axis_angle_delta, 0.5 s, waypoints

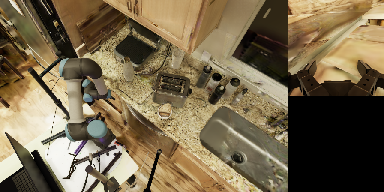R 329 262 -188, 36 -59 -72, 15 80 -58, 83. Camera -110 -497 1435, 35 30 -89, 65 -76 0

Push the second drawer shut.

position: 0.1 0.0 0.1; rotation: 0.77 -0.51 -0.38 0.1; gripper: 4.3
